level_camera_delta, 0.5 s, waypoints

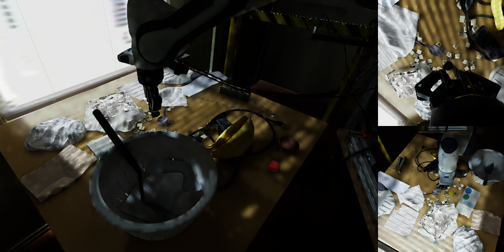R -112 442 612, -1 100 1, 40 1 -91, 29. Camera 534, 1 64 77, 100 -2 0

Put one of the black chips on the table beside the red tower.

R587475442500507498471
